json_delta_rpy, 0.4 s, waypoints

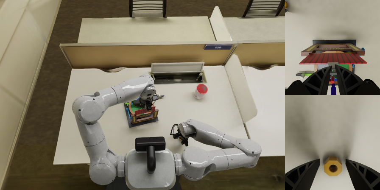R 221 -266 15, 0 0 -100, 98 19 0, 47. L 365 -1 267, 1 0 -100, -21 98 0, 16. Camera -106 45 1272, 48 -3 -87, -4 -100 1

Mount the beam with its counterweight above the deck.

{"right": {"position": {"x": 0.6, "y": -0.1, "z": -1.8}, "rotation": {"roll": 0.1, "pitch": -0.1, "yaw": 0.3}, "grip": 0.00}, "left": {"position": {"x": -0.6, "y": -0.1, "z": -37.5}, "rotation": {"roll": 0.0, "pitch": 0.3, "yaw": 0.0}, "grip": 0.00}}
